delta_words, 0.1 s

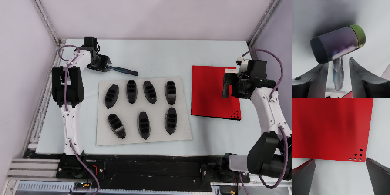R 385 796 467, 4 83 56, 100 0 -6, 87. L -214 925 716, 14 90 42, 24 -45 86, 34. Camera 945, 0 87 49, 100 0 0

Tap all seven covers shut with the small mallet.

R left 2 up 19 away 12 tipaway 4 ccw 2 tipleft 1 close 1 L right 0 tipaway 0 close 1
